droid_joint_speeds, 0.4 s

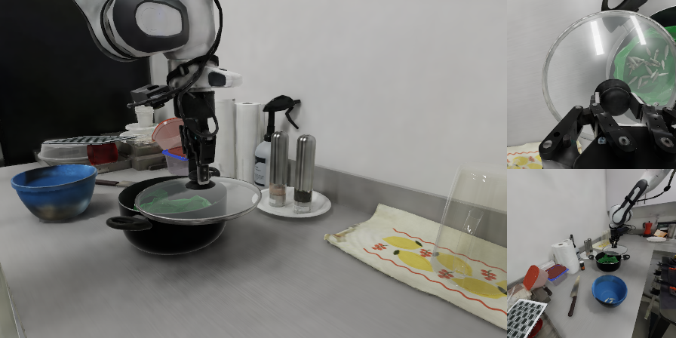R joints -11 21 0 -120 -5 143 9, 577 -106 177, 0 -3 -100, 25 97 -3, 47. Camera 239 -596 368, 68 68 -29, 71 -70 2

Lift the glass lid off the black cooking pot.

[-0.18, 0.06, -0.07, 0.09, 0.03, -0.02, -0.26, 0.93]
